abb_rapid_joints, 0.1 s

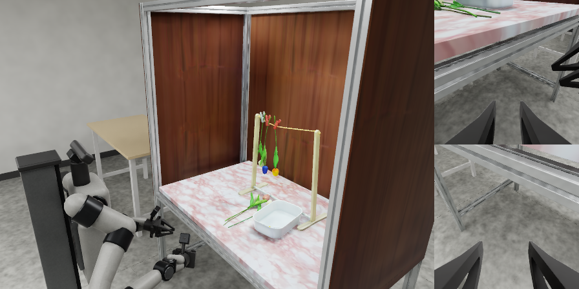R joints 42 47 7 -145 18 18 -25, 411 -113 -69, 68 63 -38, 68 -73 1, 44. L joints 40 43 -6 -142 11 4 -23, 403 41 -34, 69 -71 -14, -72 -69 0, 23. Torso joints 470. Base. Camera -171 -1169 895, 54 77 -34, 82 -57 0
T_ROB_R: MoveAbsJ [42.1,47.5,7.4,-144.7,17.6,17.6,-24.9], vmax, fine, tool0;
T_ROB_R: g_MoveTo 44.4;
T_ROB_L: MoveAbsJ [40.4,42.9,-6.4,-142.3,11.4,3.7,-22.6], vmax, fine, tool0;
T_ROB_L: g_MoveTo 22.9;
Set_torso [470.4];
Set_base [0.0,0.0,0.0];

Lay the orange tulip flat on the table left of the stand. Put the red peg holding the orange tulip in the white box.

T_ROB_R: g_MoveTo 45.1;
T_ROB_L: MoveAbsJ [40.4,42.9,-6.4,-142.4,11.4,3.8,-22.6], vmax, fine, tool0;
T_ROB_L: g_MoveTo 23.5;
Set_torso [477.2];
